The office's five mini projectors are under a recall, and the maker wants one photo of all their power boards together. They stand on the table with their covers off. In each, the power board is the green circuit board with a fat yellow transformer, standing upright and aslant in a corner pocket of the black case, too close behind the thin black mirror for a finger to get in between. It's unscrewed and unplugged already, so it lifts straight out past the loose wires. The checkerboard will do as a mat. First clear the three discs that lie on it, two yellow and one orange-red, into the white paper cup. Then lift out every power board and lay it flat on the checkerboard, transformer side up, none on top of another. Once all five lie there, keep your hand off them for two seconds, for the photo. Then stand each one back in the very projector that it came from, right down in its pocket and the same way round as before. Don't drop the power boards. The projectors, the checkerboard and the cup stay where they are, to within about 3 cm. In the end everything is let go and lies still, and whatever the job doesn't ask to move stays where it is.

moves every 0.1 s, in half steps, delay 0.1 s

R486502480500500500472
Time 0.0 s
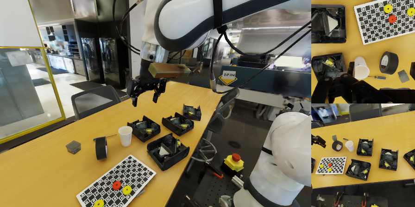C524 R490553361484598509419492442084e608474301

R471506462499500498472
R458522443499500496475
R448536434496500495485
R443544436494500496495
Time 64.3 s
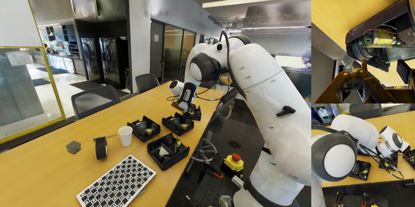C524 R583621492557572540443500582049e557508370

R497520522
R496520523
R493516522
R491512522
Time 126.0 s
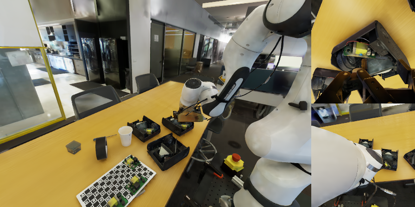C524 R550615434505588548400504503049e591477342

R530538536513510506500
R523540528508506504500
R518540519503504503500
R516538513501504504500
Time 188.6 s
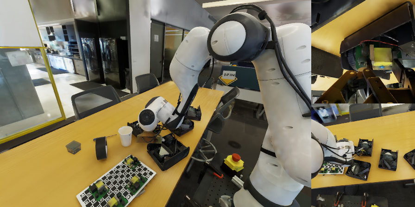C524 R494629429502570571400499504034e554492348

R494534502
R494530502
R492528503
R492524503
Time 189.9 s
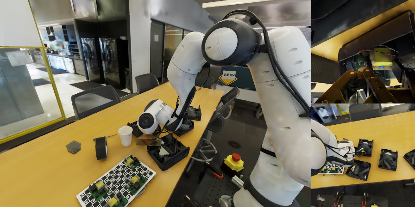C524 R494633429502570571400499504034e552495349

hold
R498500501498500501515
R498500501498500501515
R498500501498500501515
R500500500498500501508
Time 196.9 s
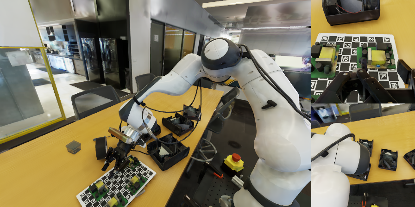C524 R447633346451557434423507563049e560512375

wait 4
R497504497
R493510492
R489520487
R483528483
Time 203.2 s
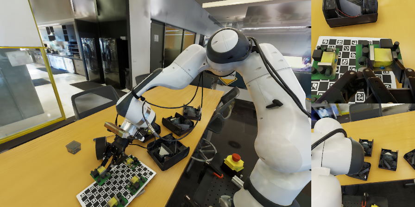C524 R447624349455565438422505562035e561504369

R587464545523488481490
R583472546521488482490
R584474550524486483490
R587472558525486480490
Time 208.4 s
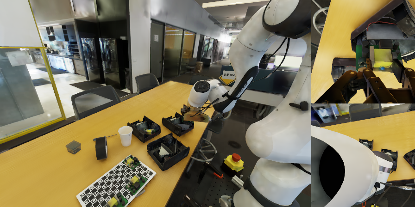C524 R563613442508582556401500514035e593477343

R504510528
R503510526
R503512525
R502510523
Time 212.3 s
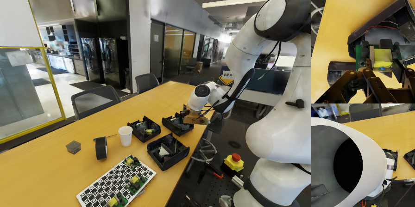C524 R562618443506582557401498512035e593479349

R501528504
R498528507
R495528510
R494526513
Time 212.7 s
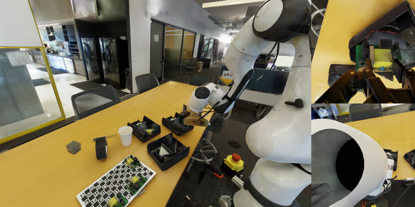C524 R563620442506582556401499513035e593480351

R489524517
R486522520
R486518520
R484518521
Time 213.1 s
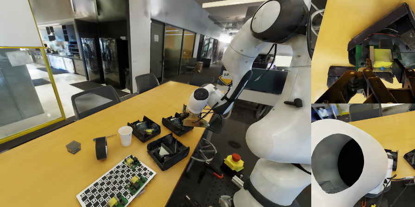C524 R562622443506582556401499513034e593481352

R482516521
R483516519
R483518519
R483520519
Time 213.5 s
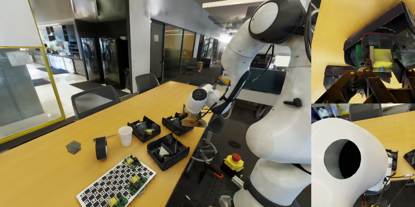C524 R560623444506582557401499512034e593481353

R489524517
R492526514
R493524511
R493522511
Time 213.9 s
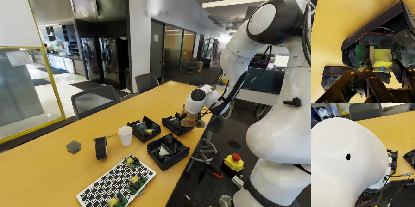C524 R559624445506582557401499512034e593482355

R493518511
R493516511
R495514510
R495514510
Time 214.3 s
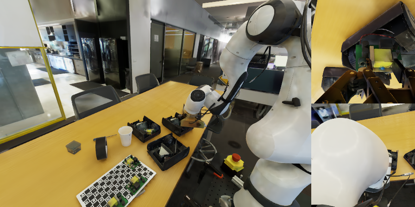C524 R559624445506582557401499512034e593483356

R495512508
R498510507
R499506504
hold
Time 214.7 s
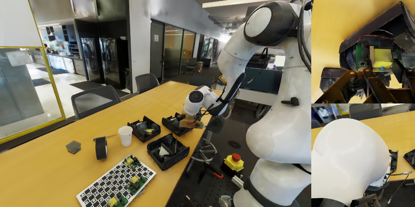C524 R558626446507582557401500513034e592484357

hold
R502496499
R501496497
R501496497
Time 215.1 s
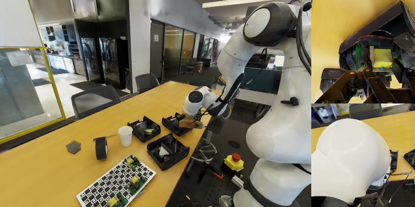C524 R558627446508582557401500514034e592484358

R501496497
R501496497
R503496497
R504496499
R504496499
R504496499
R504496499
R503496497
R503496497
R503496497
R503498497
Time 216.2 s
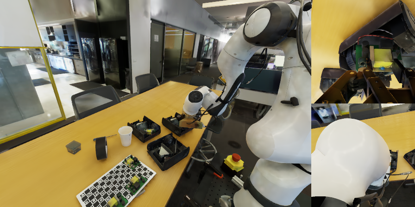C524 R558626446508582557401500513034e592484358

hold
hold
hold
R500506500
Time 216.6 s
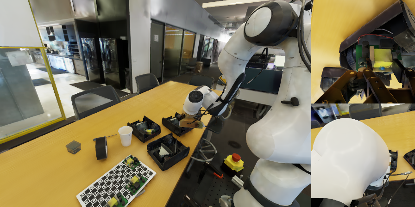C524 R558626446508582557401500513034e592484357

R501510502
R501514504
R501520504
R499520504
R499526504
R498530505
R498528505
R496532508
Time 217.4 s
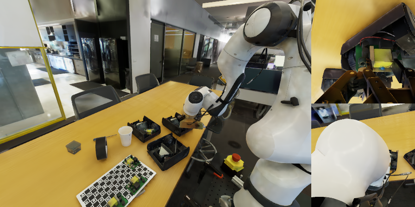C524 R559627445509582557401501513034e592484358

R495534508
R495534508
R492536507
R492536507
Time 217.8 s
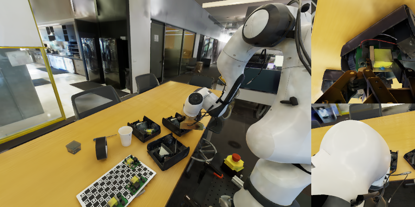C524 R559629445509582557401502513034e592485359

R492532507
R492530507
R491530505
R492526507
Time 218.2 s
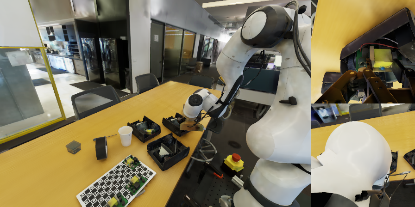C524 R560631445509582557401502513034e592485360

R492524507
R492522507
R492520507
R492520507
R490520508
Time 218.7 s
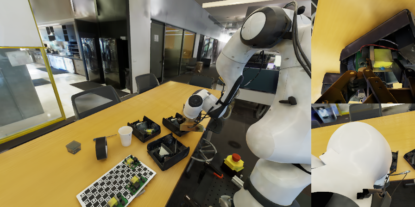C524 R560632444509582557401502513034e592486361

R491518510
R493512509
R495506508
R498500507
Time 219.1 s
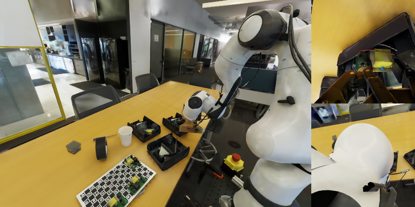C524 R559634445508582557401500513035e592487363

hold
hold
R501500502503500501515
R500500500502500499515
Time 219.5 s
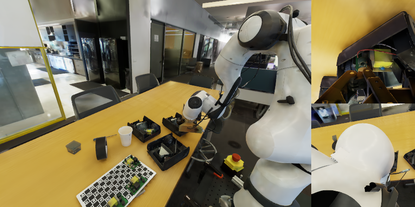C524 R559634445508582557401500514035e592488364

R500500500500500500515
R499500498500500500508
R499500496
R500500494
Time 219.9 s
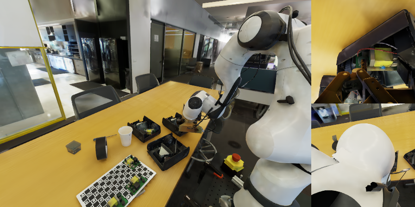C524 R559634446508581558401500514049e592487363

R500500494
R500500494
R500500494
R500500494
R500500494
R502494489
R502488482
R500458477
R499428473
R479422454492494501500
R463424439483488500500
R451434430478484499500
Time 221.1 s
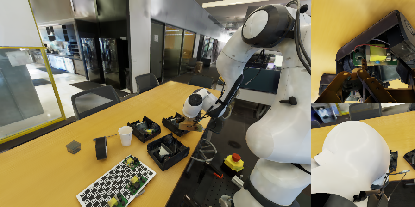C524 R556629443506583555401499513049e592484359

R445448424474480499500
R440460424472476500500
R447468430474476499500
R447472430474476499500
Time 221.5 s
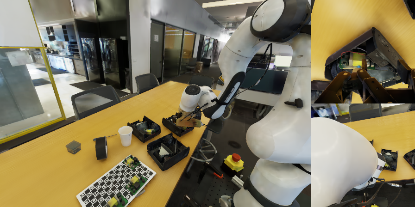C524 R546623432501590543400499505049e591480351

R447474432474476499500
R463476450480480499500
R472478457484480497500
R473480455482480496500
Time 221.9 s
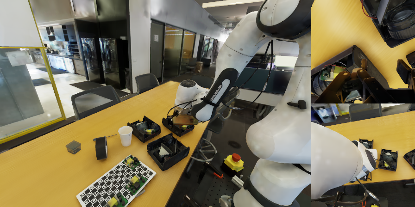C524 R536622422497596529400498494049e589478345

R465484445476478494500
R462484443476478492500
R458484439473476491500
R455482440471476489500
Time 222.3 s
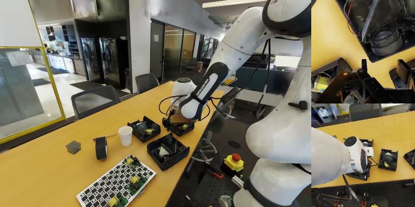C524 R529622413496599516401498485049e586477342

R452482449473478491500
R444482450471476491500
R438486446469476492500
R436492447469478492500
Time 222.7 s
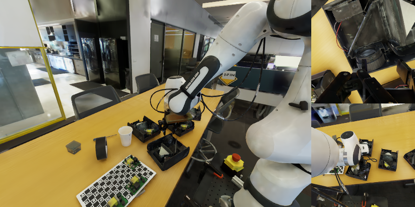C524 R523620403501600503404501474049e584477340

R428496443468478493500
R425498440465476491500
R426498442466478493500
R423500441463478492500
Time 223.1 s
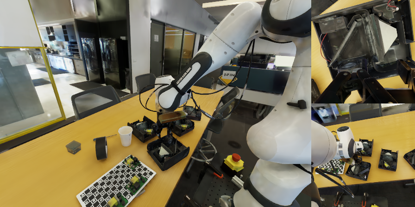C524 R515620394507599490407503463049e582479345

R422500439462478490500
R426502442464478490500e457546569
R424504443465478487500e449554570
R423506441465476485500
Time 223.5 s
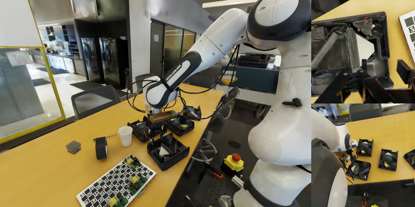C524 R505620384515596476412502453049e578484353

R430508447467478486500
R428512449469478484500
R431514451468476482500
R435516456470478481500
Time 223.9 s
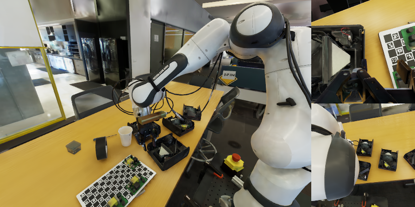C524 R496620373525590465418501443049e571491361

R430520453471478479500
R429524451472478476500
R432524454475478477500
R432530454477480477500
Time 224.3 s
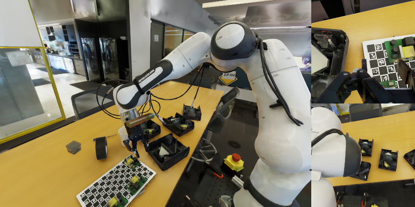C524 R487622364538582456425500434049e560503368

R436530459478482476500
R443530466481484477500
R450528474484486480500
R460522485488490485500
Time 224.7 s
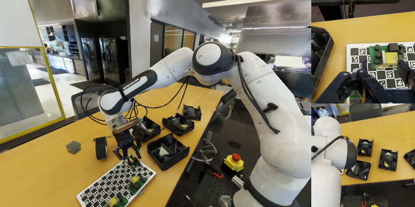C524 R479625356550572453432499427049e548516369

R469522492492494490500
R475520496495496491500
R482520498497496492500
R484518497497496492500
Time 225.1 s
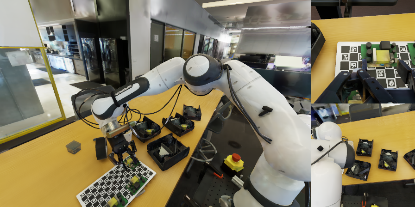C524 R475628353554568451434498425049e542525369

R486518497500494494500
R486518497500494494500
R486516497500494494500
R489514498500494494500
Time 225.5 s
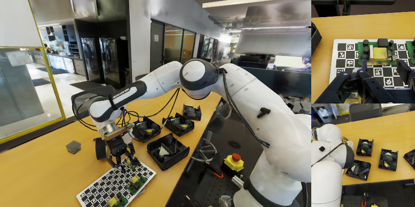C524 R474631352555567450434498425049e540529368

R492510501501496496500
R494506502
R498504505
R498502505
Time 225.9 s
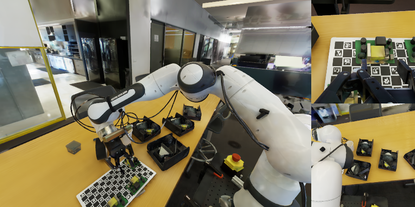C524 R473632351556566450435498424049e538532367

R499502504501496496500
hold
hold
hold
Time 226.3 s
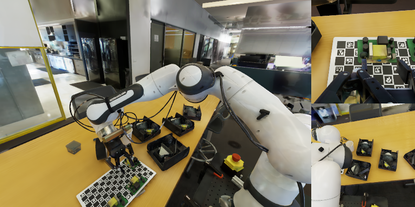C524 R473632352558566452435501424049e537532366

hold
hold
hold
R501496497
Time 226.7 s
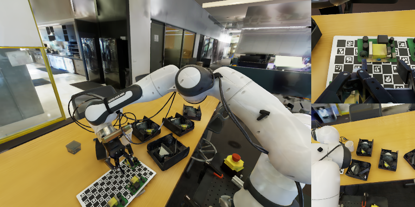C524 R472633352558566452436500423049e536533366

R501498497
hold
hold
hold
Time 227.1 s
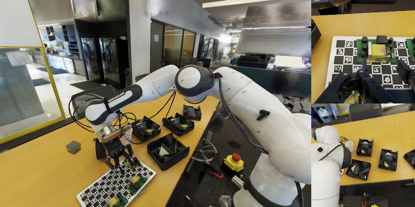C524 R472633351558565451436500423049e536533366

R505506496
R508512493
R513522489
R517530483
R517534483
R515534484
R511528490
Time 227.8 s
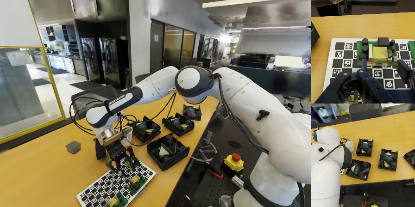C524 R474635349560564451436500423049e536534366

R509524490504502505500
R508522493504502505500
R508520493504502505500
R508518493506500504500
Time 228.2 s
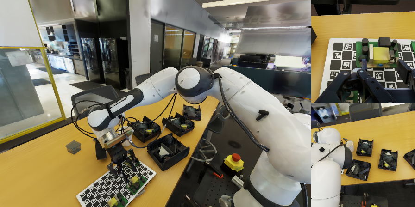C524 R476638348559563450436499423049e536534367

R510518492506500504500
R510516492506500504500
R511516494506500504500
R508512497506502504500
